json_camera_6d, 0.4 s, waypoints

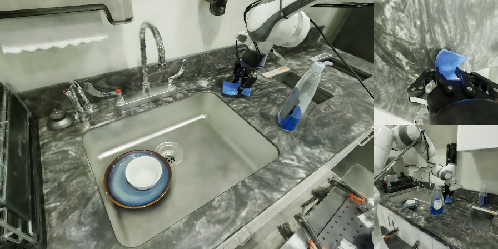R 206 -151 812, -26 71 65, 20 70 -69, 53. Camera 479, 7 -71 -70
{"arm": {"position": [0.206, -0.151, 0.812], "rotation": [0.944, 0.052, 0.327, 0.200, 0.697, -0.688], "gripper": 0.053}}

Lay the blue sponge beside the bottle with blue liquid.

{"arm": {"position": [0.269, -0.146, 0.788], "rotation": [0.771, -0.221, 0.597, 0.590, 0.599, -0.541], "gripper": 0.012}}
